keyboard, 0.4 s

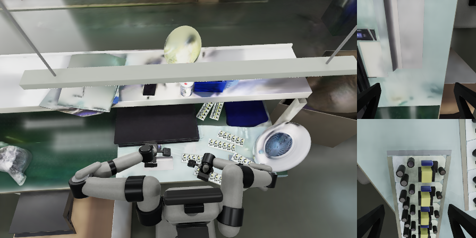R 155 1298 361, 1 100 0, 37 0 93, 74. L -155 1150 402, 0 100 -1, 5 -1 -100, 89. Camera 1323, 0 87 50, 100 0 0

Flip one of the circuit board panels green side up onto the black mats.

R> f7 x1
